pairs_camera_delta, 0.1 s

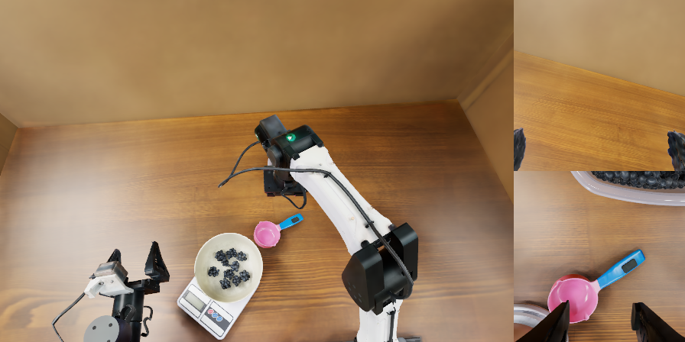R 66 50 767, 2 38 92, 100 -3 -1, 36. L -269 177 667, -10 -84 54, 96 -22 -17, 88. Camera 865, -1 -47 -88

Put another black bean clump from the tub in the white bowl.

R: position x=+20 y=-28 z=+29 rotation rx=+1.0 ry=-1.2 rz=-2.2 grip=+1 | L: rotation rx=+0.1 ry=+0.0 rz=+0.1
